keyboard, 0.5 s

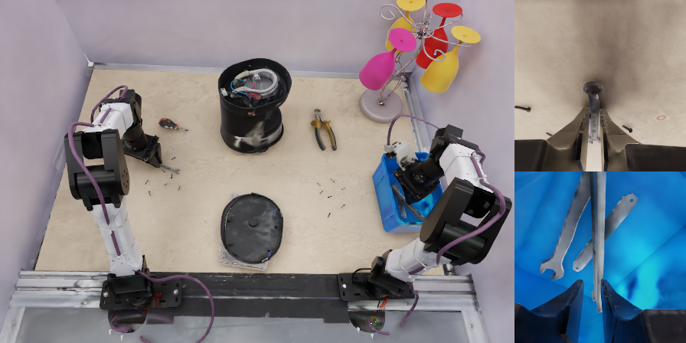R 479 891 395, -9 99 10, 81 1 59, 18. L -263 942 517, 1 100 0, 32 0 95, 9. Camera 956, 4 88 46, 100 -5 0

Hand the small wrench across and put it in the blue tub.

R> a42 r87 s10 i1 e5 j8 x1 L> d66 r77 s60 i10 e17 l7 x9
